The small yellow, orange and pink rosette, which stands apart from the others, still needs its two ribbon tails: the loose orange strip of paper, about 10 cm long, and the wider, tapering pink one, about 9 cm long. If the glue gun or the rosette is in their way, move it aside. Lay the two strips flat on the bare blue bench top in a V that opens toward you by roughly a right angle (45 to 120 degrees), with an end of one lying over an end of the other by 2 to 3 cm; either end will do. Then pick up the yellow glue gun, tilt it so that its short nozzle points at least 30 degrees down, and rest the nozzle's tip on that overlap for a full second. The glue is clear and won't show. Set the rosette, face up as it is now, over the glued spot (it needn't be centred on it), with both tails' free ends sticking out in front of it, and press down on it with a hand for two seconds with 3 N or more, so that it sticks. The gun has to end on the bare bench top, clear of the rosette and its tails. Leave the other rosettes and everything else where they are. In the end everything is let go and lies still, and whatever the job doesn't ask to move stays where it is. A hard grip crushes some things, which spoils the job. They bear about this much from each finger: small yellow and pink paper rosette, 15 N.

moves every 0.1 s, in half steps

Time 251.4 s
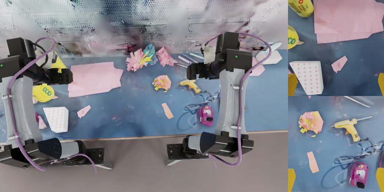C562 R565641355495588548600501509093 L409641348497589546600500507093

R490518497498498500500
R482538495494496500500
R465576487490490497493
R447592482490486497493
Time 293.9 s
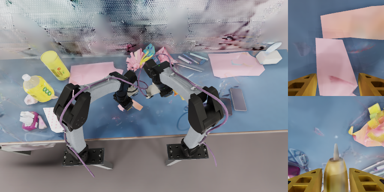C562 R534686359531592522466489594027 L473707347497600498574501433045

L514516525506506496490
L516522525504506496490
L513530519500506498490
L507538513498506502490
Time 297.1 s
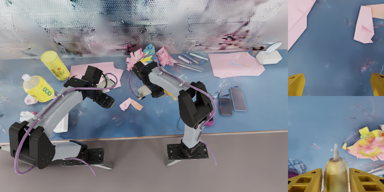C562 R520689360532592522464491593027 L448682346518593531580505440075

R354514500 L414432445525510470500
R358516495 L446456447516514477500
R360516489498508498490 L472476452508518481500
R381526484494508496490 L505494460501520486500
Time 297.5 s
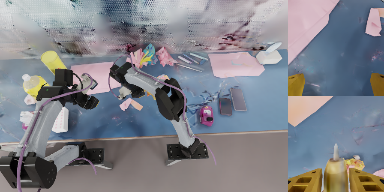C562 R495693362531592524464489592027 L435673342524587542581505442075

R403538480491506491490 L519502467497518488500
R454548474487506487490 L522502474499512490500
R488550473483506483490 L520502478499508490500
R508530475487504487490 L518502479501506490500
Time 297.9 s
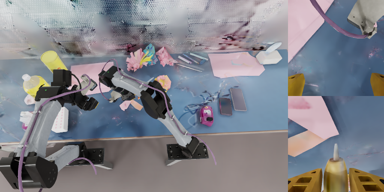C562 R485702361537591520465494593027 L436674341528587540579503439075

R505510482491502493490 L516502481501506492500
R501496484494502500490 L513500485501506492500
R499496486 L509500493
R497496486 L504502494
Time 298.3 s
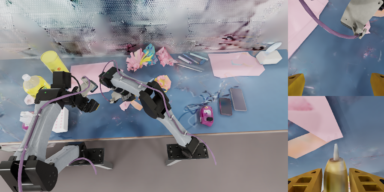C562 R486703361539590518466496594027 L438674339532586540577500437075

R497496486 L500502496
R497496488
R497496492
R496496496
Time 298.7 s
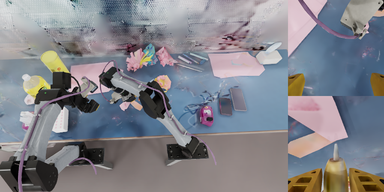C562 R486703359539591516466498594027 L438674339532586539577500437075

R496496498
R498498500
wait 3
R500506500498498498490
R502514500
R504520498496498494490
R504528496495498494490
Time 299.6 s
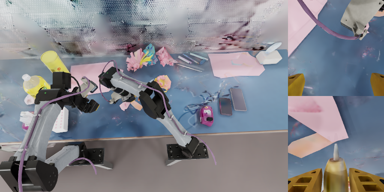C562 R486702359539591516466498594027 L438674339532586539577500437075

R506534496495500492490
R506538496495498490490
R504530496495498492490
R504522498496498494490
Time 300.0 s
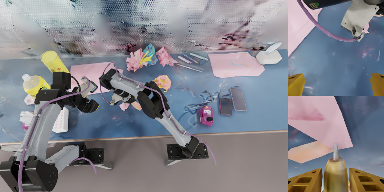C562 R486706359542590514466501594027 L438674339532586539577500437075

R504514500
R504512500
R502512500
R504512500
R504512500
R504512500
